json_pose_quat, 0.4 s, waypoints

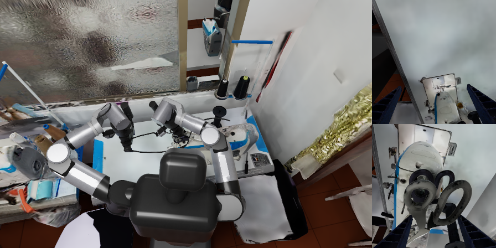R 432 20 280, 11 -21 -97, 88 47 0, 69. L 327 279 307, 2 0 -100, 100 9 2, 103. Camera -169 -45 1369, 52 3 -86, 8 -100 1
{"right": {"position": [0.432, 0.020, 0.280], "rotation": [0.102, 0.512, 0.851, -0.061], "gripper": 0.069}, "left": {"position": [0.327, 0.279, 0.307], "rotation": [0.008, 0.674, 0.738, 0.007], "gripper": 0.103}}

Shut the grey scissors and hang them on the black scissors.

{"right": {"position": [0.435, 0.011, 0.261], "rotation": [0.096, 0.511, 0.852, -0.061], "gripper": 0.029}}
